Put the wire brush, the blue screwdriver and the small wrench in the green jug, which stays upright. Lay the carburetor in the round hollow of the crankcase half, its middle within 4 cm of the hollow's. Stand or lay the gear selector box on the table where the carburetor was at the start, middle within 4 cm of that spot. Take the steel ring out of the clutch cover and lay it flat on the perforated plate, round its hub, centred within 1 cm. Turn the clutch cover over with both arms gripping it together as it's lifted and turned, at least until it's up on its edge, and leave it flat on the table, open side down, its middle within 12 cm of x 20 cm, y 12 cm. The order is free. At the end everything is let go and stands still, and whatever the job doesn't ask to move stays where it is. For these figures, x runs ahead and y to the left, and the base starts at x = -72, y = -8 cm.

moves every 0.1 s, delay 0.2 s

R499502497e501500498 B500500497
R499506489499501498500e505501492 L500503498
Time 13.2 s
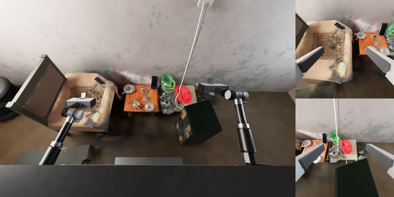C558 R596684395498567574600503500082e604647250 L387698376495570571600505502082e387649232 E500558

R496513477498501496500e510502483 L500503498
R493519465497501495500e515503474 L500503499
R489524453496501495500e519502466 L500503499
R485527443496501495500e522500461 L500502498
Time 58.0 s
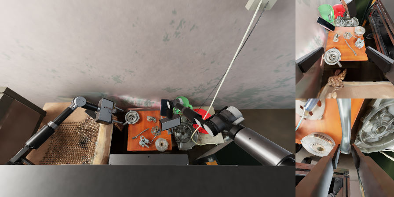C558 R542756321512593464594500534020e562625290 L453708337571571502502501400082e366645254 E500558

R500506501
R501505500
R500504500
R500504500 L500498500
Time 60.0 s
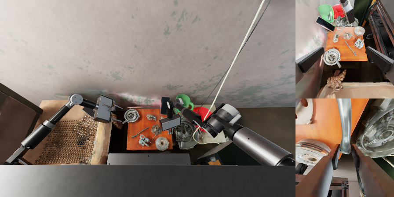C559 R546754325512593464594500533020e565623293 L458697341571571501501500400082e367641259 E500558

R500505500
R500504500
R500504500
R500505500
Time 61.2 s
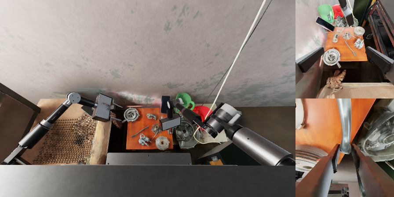C558 R543753324512593464595500532020e561623291 L455692339571571500500500400082e362640259 E500558

R500506500
R500505500
R500506500
R500500500
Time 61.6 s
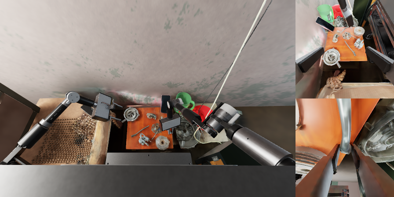C558 R542753323512592464595500532020e561623291 L455690339571571500500500400082e361640260 E500558

R500500500
R500500500 L500498500
R500499500
R500498499
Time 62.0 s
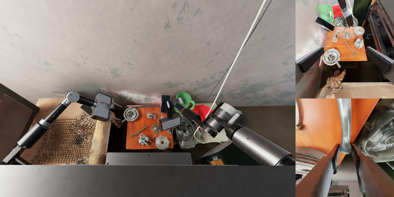C559 R546752326513592464594500534020e565622293 L458688340571571501501500400082e366639259 E500558

R501498500
hold
hold
Re491492504
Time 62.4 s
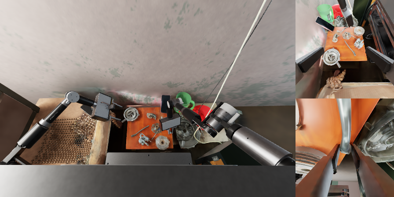C559 R546752326513592464594500534020e564621294 L458688340571571501501500400082e366639259 E500558

R498499500
R496497500e505505498
R497498500e509509497
R498500500
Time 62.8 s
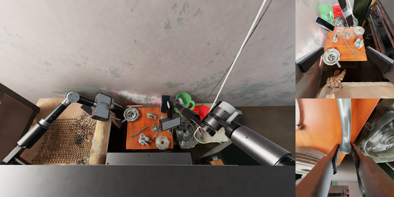C558 R541753323512593464594501533020e559621291 L454690339571571500500500400082e361640260 E500558

R497500500
R497500499
R499499500499500499518
R499499501499500499518
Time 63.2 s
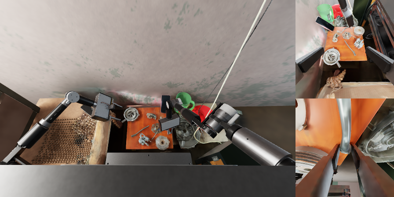C558 R541753323512593464594500533020e560623290 L454690339571571500500500400082e361640260 E500558

R499501501500500500505
hold
hold
hold
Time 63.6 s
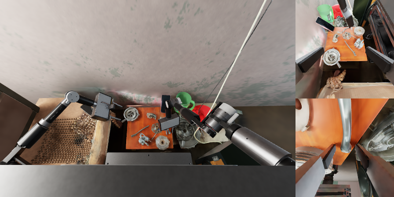C559 R544751325513592464594500534038e564622293 L458688340571571501501500400082e366639259 E500558

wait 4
R500500501e504503499
R498497502e511509497
R496494503500500501500e520515494
R502491502e531522490
R504491498e531521489
R504491497e524517489
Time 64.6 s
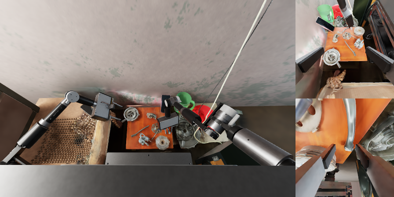C559 R542748326513592464594501535038e568625292 L458688340571571501501500400082e366639259 E500558

R504494497e516511492
R503498498e507505496
R502500499
hold
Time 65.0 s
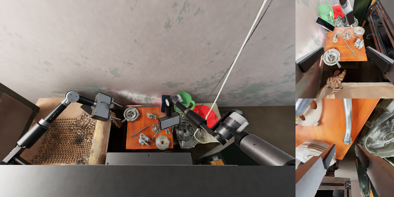C559 R543745325512592464594501534038e577631288 L458688340571571501501500400082e366639259 E500558

hold
hold
R500501500505500501500
R500501500509499503500
R503503498512499505500
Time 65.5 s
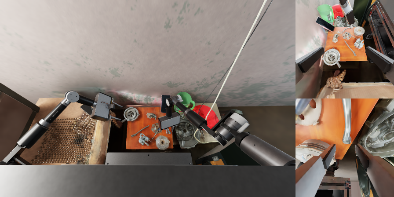C559 R542744326511594467594501534038e581634285 L458688340571571501501500400082e366639259 E500558

R502503500515499506500
R503503498515499506500
R503502498515499506500
R503502498515499506500
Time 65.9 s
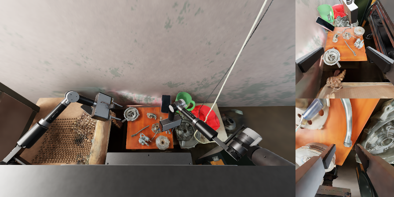C559 R543745326505599484593501536038e594642274 L458688340571571501501500400082e366639259 E500558

R503502498515499506500
R503502498515499506500
R503502497515500505500
R502501498515500505500
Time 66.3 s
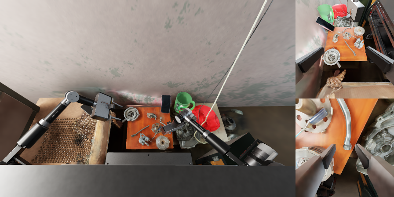C559 R543745326494599511593501538038e609647258 L458688340571571501501500400082e366639259 E500558

R502501497515499506500
R502502498515499506500
R503502497515499506500
R502501497515499506500
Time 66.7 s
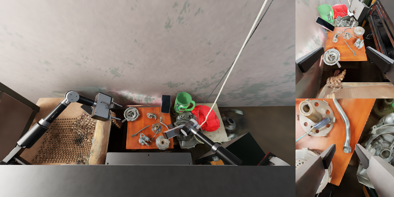C559 R543745327486594531592501538038e617649246 L458688340571571501501500400082e366639259 E500558

R503502497514499505500
R502502497511499504500
R502502497509499503500
R501502498504500502500
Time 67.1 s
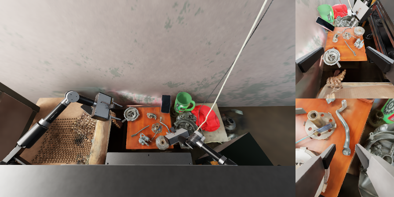C559 R543745327477582552592500540038e622649234 L458688340571571501501500400082e366639259 E500558

R502502497
R501500500
hold
hold
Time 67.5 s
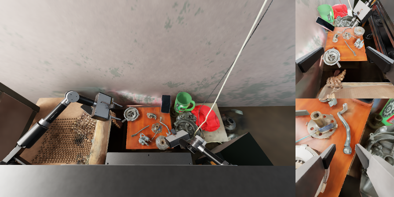C559 R543745326476580555591500540038e623649231 L458688340571571501501500400082e366639259 E500558

hold
R502506502
R503511503500498500500
R503512502
R502510502
R501506501500500500462
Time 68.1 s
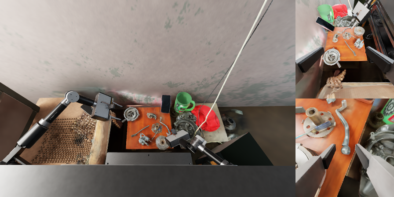C559 R544748327475580555591500541038e623649232 L458688340571571501501500400082e366639259 E500558

R501502501500500500462
R500501500500500500480
R500501500500500500480
R500500500500500500480
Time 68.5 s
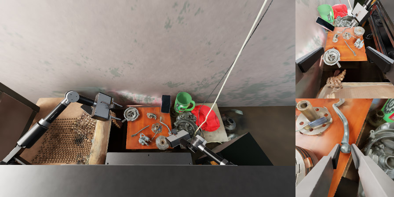C559 R545750327475580555591500542020e624649233 L458688340571571501501500400082e366639259 E500558

R500486500
R500472500
R499458501
R500453500
R500459501
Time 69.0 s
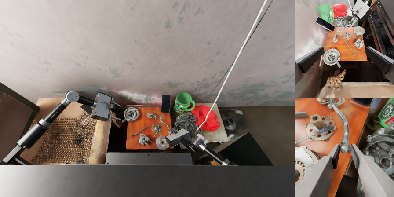C559 R544739327475580555591500542020e627648232 L458688340571571501501500400082e366639259 E500558

R501469501
R501484501
R500496501
hold
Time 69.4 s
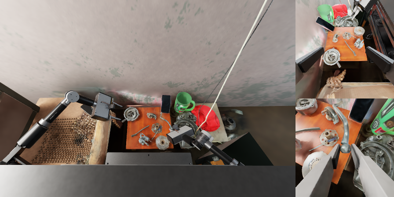C559 R544726328474579555591500542020e631647231 L458688340571571501501500400082e366639259 E500558

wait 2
R500500500501499499490e499501499
R502500503501498498490e498501501
R503499507501497496490e497501504
R504498512503496494490e496502506
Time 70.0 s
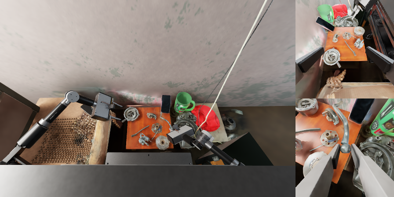C559 R544726328475580555590498543020e631647231 L458688340571571501501500400082e366639259 E500558

R506497516504495492490e495502508
R507495519504493490490e493502510
R507494522504492488490e492503511
R508493524504491487490e491503513
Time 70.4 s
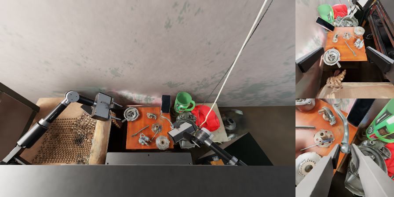C559 R547725334480580557585486550020e629647234 L458688340571571501501500400082e366639259 E500558

R509491526504490486490e491502513
R511490529505490485490e490502515
R511488530504489484490e489502516
R512487530503488482490e488502517
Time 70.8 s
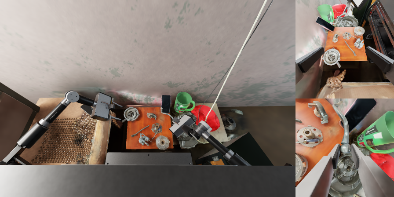C559 R552722344489580559571465561020e625648240 L458688340571571501501500400082e366639259 E500558

R512485531503488482490e487501518
R512484531503488481490e487500519
R513483531502487480490e486500520
R513482530500487480490e486499520
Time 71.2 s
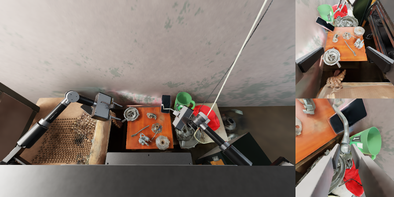C559 R558716357500579561546446570020e620648247 L458688340571571501501500400082e366639259 E500558

R513480529499487480490e485499520
R512479528499487480490e485498520
R512479526498487480490e486497520
R512478525497487481490e486496520
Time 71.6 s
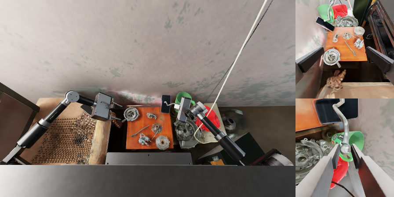C559 R564708369512578561511438577020e614647255 L458688340571571501501500400082e366639259 E500558

R512477524496488481490e486496520
R512478521495488481490e485495520
R509477519494488483490e486495519
R509478517494488484490e487494518
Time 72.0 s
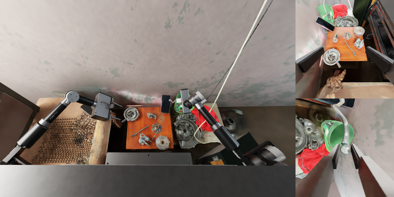C559 R569700377522577560481443580020e609646263 L458688340571571501501500400082e366639259 E500558

R509478516493488484490e486494518
R508480514493489484490e486493517
R506479513493490486490e487493517
R506480510492490487490e488493515
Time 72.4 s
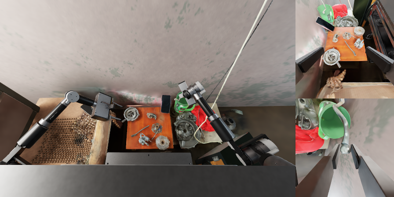C559 R574691384531577556454461579020e603643270 L458688340571571501501500400082e366639259 E500558

R506481509492491488490e489493514
R504484508493492489490e490494513
R503485506494492491490e491495510
R503486505494493492490e492495509
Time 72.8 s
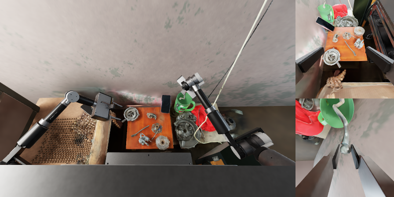C559 R577683388539577551435483574020e598640277 L458688340571571501501500400082e366639259 E500558

R503488504494494493490e493495509
R502490503495495494490e494496507
R502492503496496496490e495497505
R501495502497497497490e496498504
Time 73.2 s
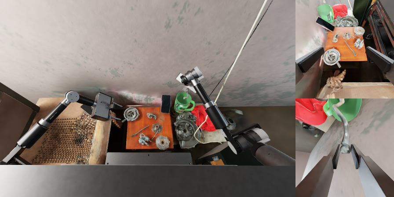C559 R578677390542577548427497568020e595638281 L458688340571571501501500400082e366639259 E500558

R500497501e498499502
Re499500500
hold
hold
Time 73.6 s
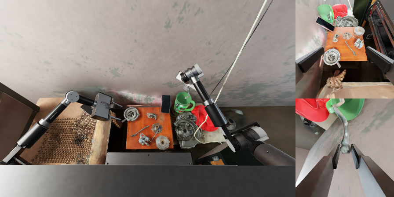C559 R578676390543577547425500567020e594637282 L458688340571571501501500400082e366639259 E500558

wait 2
R500506502e499501500
R499522506e497500500
R499541509500501499490e494500500
R499556508e491500500
R498567505e489500499
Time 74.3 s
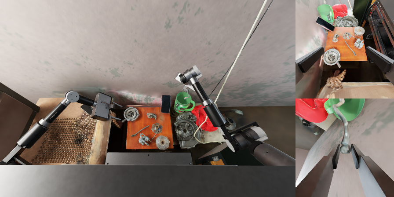C559 R578685392544577547426501567020e592637282 L458688340571571501501500400082e366639259 E500558

R499572499e488500499
R500571493e489499499
R502564489e490499499
R503549488499499500490e493500499
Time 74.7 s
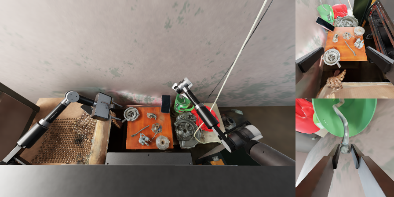C559 R578715393544577547426501567020e588637282 L458688340571571501501500400082e366639259 E500558

R501529491e496501499
R501512496e498501499
R500502500
hold
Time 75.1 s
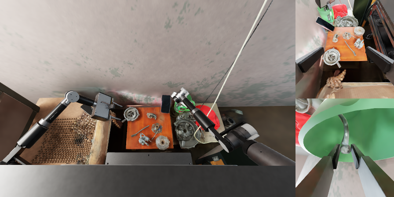C559 R579728390544577547426502567020e585636282 L458688340571571501501500400082e366639259 E500558

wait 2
R500507500
R500513500
R500508500500500500514
R499501500500500500513
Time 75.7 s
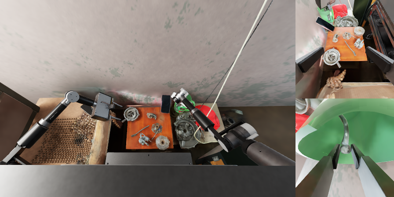C559 R579731390543577547426501567020e584636283 L458688340571571501501500400082e366639259 E500558

R500500500500500500505
hold
hold
hold
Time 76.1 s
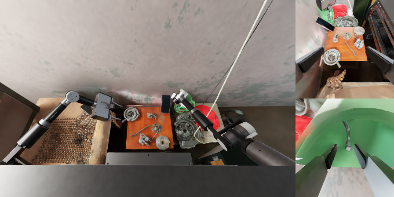C559 R579731390543577547426501567033e584635283 L458688340571571501501500400082e366639259 E500558

R500486500
R500473500
R500463500
R501457499
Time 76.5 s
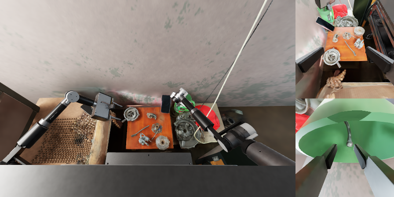C559 R577725391543577548425501566032e585637282 L458688340571571501501500400082e366639259 E500558

R500463501501500500540
R501472501501500500540
R501486500500500500524
R500496501500500500509
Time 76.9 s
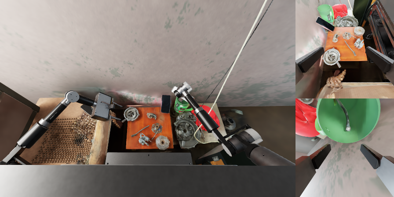C559 R578709390543576548425501566072e589639279 L458688340571571501501500400082e366639259 E500558

hold
hold
hold
hold
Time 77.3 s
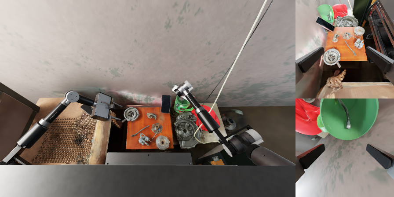C559 R578708390543576548425501566081e589639278 L458688340571571501501500400082e366639259 E500558

R498502498500500501500e500501499
R493505495500502503500e499501498
R486509490501505505500e495502497
R479512485501507508500e493502495
R472516479500509510500e491503493
R467517475500511512500e489503492
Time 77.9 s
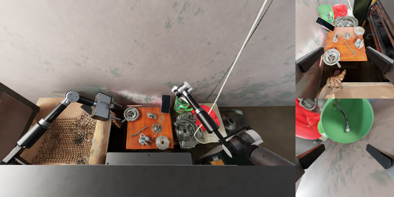C559 R574710388541578546429496570081e589639277 L458688340571571501501500400082e366639259 E500558

R461519470500513513500e488504490
R458520466500515514500e487504488
R454520463500516515500e486504487
R452519459499517515500e485503486
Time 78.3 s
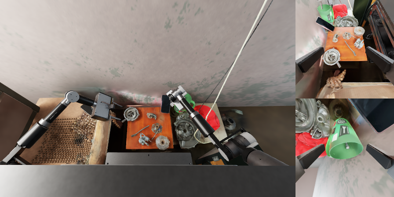C559 R560718376534585540446484582081e584640274 L458688340571571501501500400082e366639259 E500558

R451518456497518514500e484503486
R450516454496519514500e483502487
R450514452496520514500e484502485
R451512452496520513500e484502485
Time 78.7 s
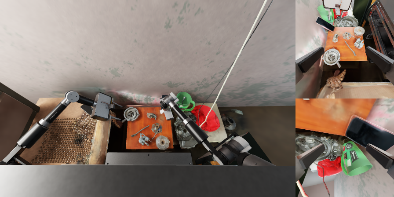C559 R537727356522593528479477595081e577641268 L458688340571571501501500400082e366639259 E500558

R452509452495520512500e484501486
R454506453494520510500e484500487
R458505455494518509500e485500488
R460503457494517508500e487500487
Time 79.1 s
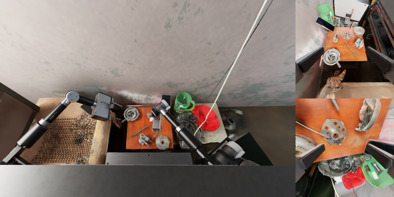C559 R517731336512598516514483597081e570642262 L458688340571571501501500400082e366639259 E500558

R465501460494516507500e488499488
R469499465494514506500e489499489
R475499470495512504500e491499492
R479499475496510503500e493499493
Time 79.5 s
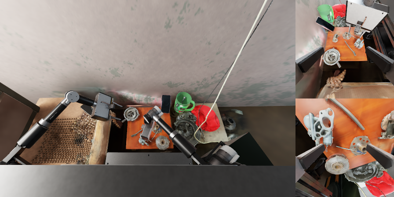C559 R502731319504600505539494592081e565641258 L458688340571571501501500400082e366639259 E500558

R485499482497507502500e495500495
R492499490498504501500e497500497
R497500497e499500498
hold
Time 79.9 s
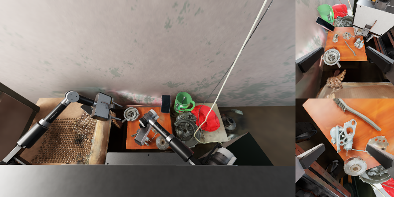C559 R495731311501600500549500587081e563641255 L458688340571571501501500400082e366639259 E500558

hold
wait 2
R496505501
R492509503
R491510504500499500500
